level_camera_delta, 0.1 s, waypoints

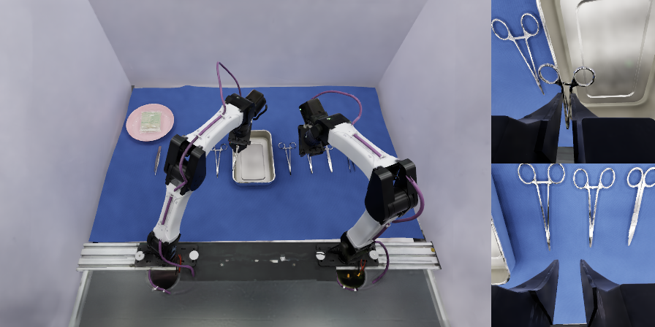R 234 838 519, 0 92 40, 100 -1 3, 28. L -18 857 547, -7 97 22, 99 10 -12, 12. Camera 952, 1 87 49, 100 -2 0

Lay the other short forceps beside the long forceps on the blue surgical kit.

R528476480523500502499 L451489504496495500488
